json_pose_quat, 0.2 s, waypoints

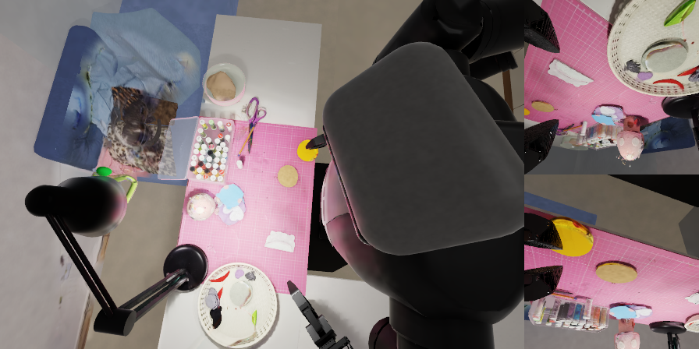R 76 -217 42, 74 30 -60, 56 23 80, 20. L 123 237 111, 52 -63 -58, 37 -44 82, 85. Camera 225 61 882, 2 -19 -98, -100 -8 0
{"right": {"position": [0.076, -0.217, 0.042], "rotation": [0.251, 0.498, 0.744, 0.367], "gripper": 0.020}, "left": {"position": [0.123, 0.237, 0.111], "rotation": [0.434, 0.834, 0.303, 0.154], "gripper": 0.085}}

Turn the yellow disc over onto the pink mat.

{"right": {"position": [0.059, -0.221, 0.042], "rotation": [0.268, 0.493, 0.731, 0.387], "gripper": 0.024}}
